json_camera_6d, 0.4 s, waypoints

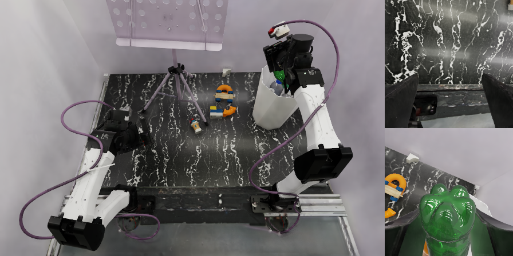R 321 -277 816, -8 -65 76, 89 -39 -24, 50. L -205 63 853, 16 -2 99, 94 -31 -16, 92. Camera 950, -2 -51 -86
{"right": {"position": [0.321, -0.277, 0.816], "rotation": [-0.449, -0.656, -0.607, 0.890, -0.387, -0.241], "gripper": 0.050}, "left": {"position": [-0.205, 0.063, 0.853], "rotation": [-0.314, -0.949, 0.030, 0.936, -0.315, -0.160], "gripper": 0.092}}

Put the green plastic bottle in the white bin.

{"right": {"position": [0.382, -0.247, 0.884], "rotation": [-0.090, -0.720, -0.689, 0.996, -0.052, -0.075], "gripper": 0.008}, "left": {"position": [-0.205, 0.063, 0.853], "rotation": [-0.315, -0.949, 0.030, 0.935, -0.316, -0.160], "gripper": 0.092}}
